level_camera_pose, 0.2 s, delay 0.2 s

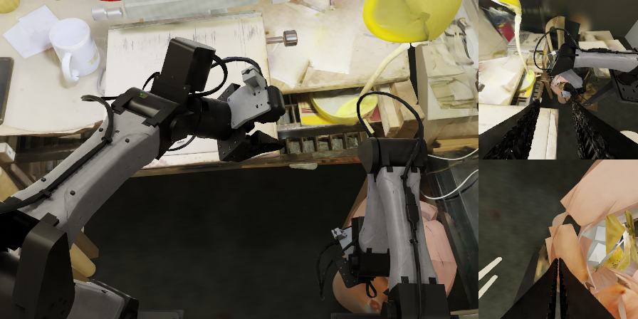R 263 1207 320, 9 98 20, 92 -16 36, 5. L 39 663 394, 83 54 13, 13 3 -99, 49. Camera 854, -2 89 46, 100 2 0
R566802330509598520592484536005 L510666349583554513513503401049

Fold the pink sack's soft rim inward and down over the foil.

R558804324513597519592481535005 L510666349583554513513503401050
